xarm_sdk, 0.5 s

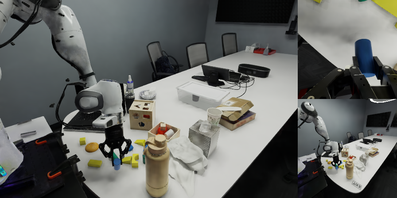R 355 -137 86, -17 -29 -94, 91 -40 -5, 30. Camera 118 -644 648, 57 69 -44, 77 -64 -1
arm.set_servo_cartesian([355.3, -136.9, 85.7, -177.1, 19.4, 67.2])
arm.set_gripper_position(289)

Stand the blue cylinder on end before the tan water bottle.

arm.set_servo_cartesian([326.8, -181.2, 68.0, -178.1, 35.4, 64.0])
arm.set_gripper_position(3)
